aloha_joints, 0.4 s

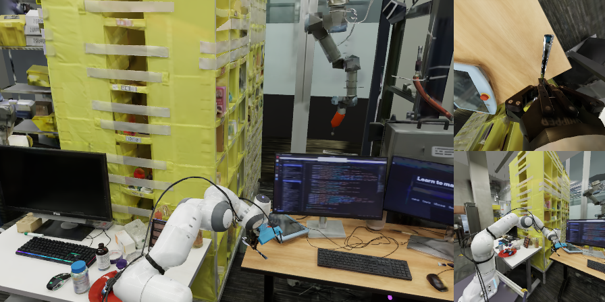R joints -23 56 -8 -75 27 139 -85, 692 -357 33, 24 7 -97, -60 79 -9, 8. Camera -801 -235 1107, 94 1 -34, 1 -100 0
[-0.409, 0.971, -0.144, -1.313, 0.474, 2.425, -1.482, 0.09]

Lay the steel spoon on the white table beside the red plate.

[-0.275, 0.654, -0.179, -1.791, 0.500, 2.615, -1.316, 0.00]
